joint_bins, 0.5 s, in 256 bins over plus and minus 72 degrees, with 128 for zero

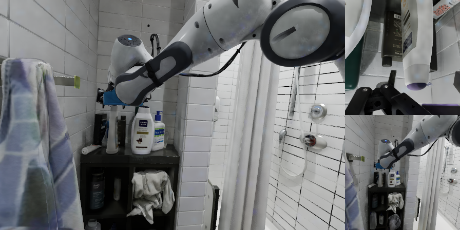R joints 63 35 -41 -85 -15 155 48, 755 397 216, 77 -3 -63, 3 100 -1, 82. Camera -21 526 269, 87 -48 -9, -48 -87 8

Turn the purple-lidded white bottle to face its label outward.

91 118 169 126 153 131 68 237
